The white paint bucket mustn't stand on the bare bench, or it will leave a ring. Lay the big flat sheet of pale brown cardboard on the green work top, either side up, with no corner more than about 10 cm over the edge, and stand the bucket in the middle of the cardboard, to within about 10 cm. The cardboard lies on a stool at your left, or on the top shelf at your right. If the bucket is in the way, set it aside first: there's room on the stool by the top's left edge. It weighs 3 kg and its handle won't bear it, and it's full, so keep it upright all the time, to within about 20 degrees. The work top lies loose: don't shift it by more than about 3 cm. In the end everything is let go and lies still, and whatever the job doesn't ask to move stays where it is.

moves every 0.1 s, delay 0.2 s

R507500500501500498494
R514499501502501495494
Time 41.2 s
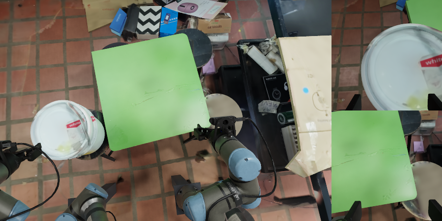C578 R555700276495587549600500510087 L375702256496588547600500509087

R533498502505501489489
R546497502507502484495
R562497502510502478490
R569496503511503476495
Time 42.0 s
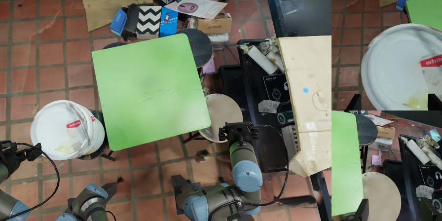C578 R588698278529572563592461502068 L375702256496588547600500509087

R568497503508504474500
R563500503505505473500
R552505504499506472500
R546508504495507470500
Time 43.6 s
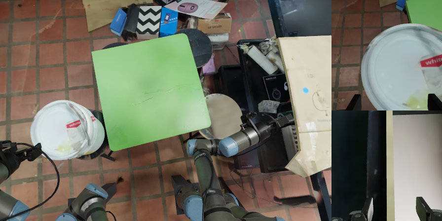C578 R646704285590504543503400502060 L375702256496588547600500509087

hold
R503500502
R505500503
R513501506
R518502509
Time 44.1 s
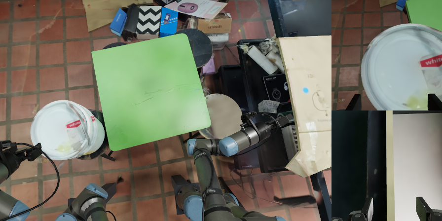C578 R646704285590503543503400502060 L375702256496588547600500509087

R526503512
R528503514
R528503513
R524503511
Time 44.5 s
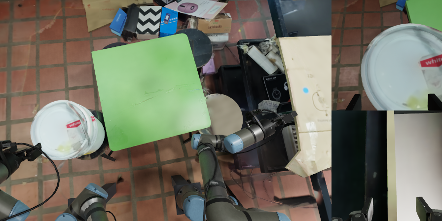C578 R653705289590503543503400502060 L375702256496588547600500509087

R517502507500500500483
R511501505500500500483
R505500502500500500460
R503500501500500500460
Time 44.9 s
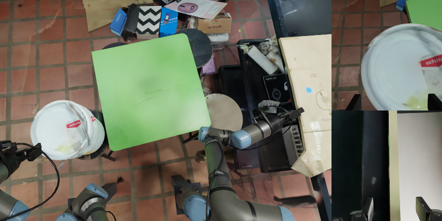C578 R661706292590503543503400502052 L375702256496588547600500509087

R501500500500500500460
R501500500500500500473
R500501499500500500486
R500500499500500500486
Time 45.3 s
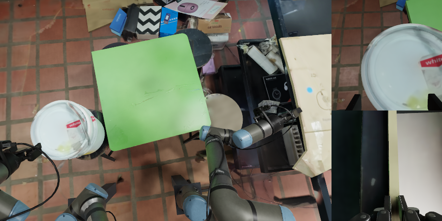C578 R662706293590503543503400501013 L375702256496588547600500509087

R500500499500500500486
R500500500
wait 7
R500498500
R500496500
R499491499
R498486499
R494481497
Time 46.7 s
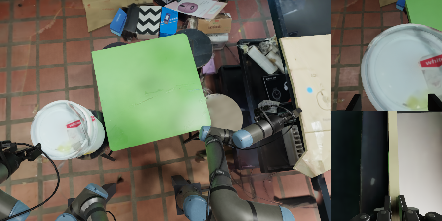C578 R662705293590504543503400502013 L375702256496588547600500509087

R491479497501500499490
R489480496
R490483496501500498490
R492488497
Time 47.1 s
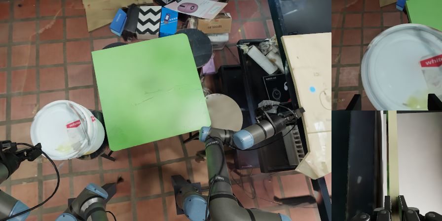C578 R660699292590503543503400501013 L375702256496588547600500509087

R494492497
R497496499
R498498500
hold
